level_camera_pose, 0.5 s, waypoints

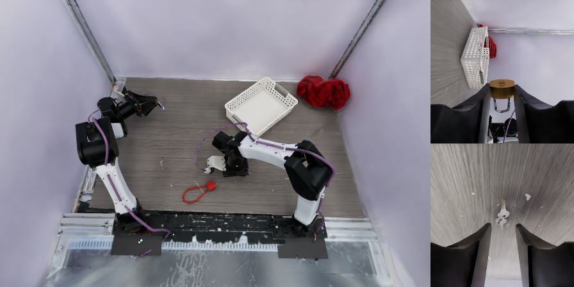R 118 902 357, 1 100 0, -10 1 99, 34. L -257 776 627, 73 1 68, -1 -100 2, 30. Camera 933, 1 88 48, 100 -1 0
R530726339501600500490501599034 L436694407573501568499400502030

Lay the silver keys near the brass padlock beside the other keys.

R529730339500600501490499600034 L436694407573501568499400503000
